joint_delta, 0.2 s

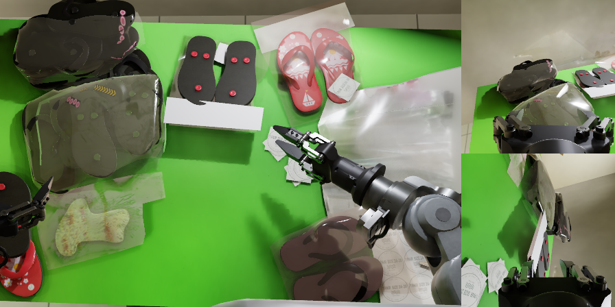R joints 97 -56 -159 102 -61 36 -9, 398 -73 105, 54 77 -35, 34 18 92, 45. L joints 117 -69 -72 -137 -23 33 32, 293 331 232, 79 -22 -58, -27 -96 -1, 89. Camera 120 7 1086, 24 1 -97, 3 -100 0

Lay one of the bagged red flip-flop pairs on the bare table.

R541465465446464499520499
